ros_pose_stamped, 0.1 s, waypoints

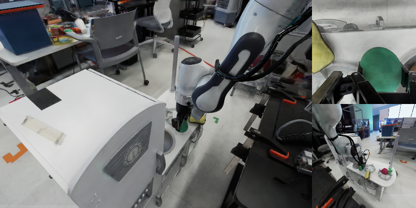R 608 57 46, -1 1 -100, -1 100 1, 54. Camera 381 525 638, 48 -58 -66, -77 -64 0
pose: {position: {x: 0.6075, y: 0.0571, z: 0.0459}, orientation: {x: 0.003, y: -1.000, z: -0.003, w: 0.006}}
gripper: {position: 0.0539}

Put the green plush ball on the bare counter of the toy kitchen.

pose: {position: {x: 0.5971, y: 0.0627, z: 0.0333}, orientation: {x: -0.003, y: -1.000, z: 0.003, w: 0.001}}
gripper: {position: 0.0145}
